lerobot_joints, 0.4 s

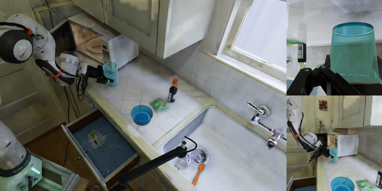R joints -11 21 15 -125 -103 121 143, 634 -130 75, 49 -77 -40, 85 53 1, 73. Camera -113 -658 827, 64 27 -72, 40 -92 1
{"j1.pos": -10.9, "j2.pos": 21.3, "j3.pos": 15.1, "j4.pos": -125.0, "j5.pos": -102.9, "j6.pos": 120.8, "j7.pos": 142.9, "grip.pos": 83}

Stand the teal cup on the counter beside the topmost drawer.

{"j1.pos": -11.0, "j2.pos": 22.5, "j3.pos": 15.6, "j4.pos": -124.9, "j5.pos": -102.9, "j6.pos": 121.5, "j7.pos": 143.3, "grip.pos": 37}
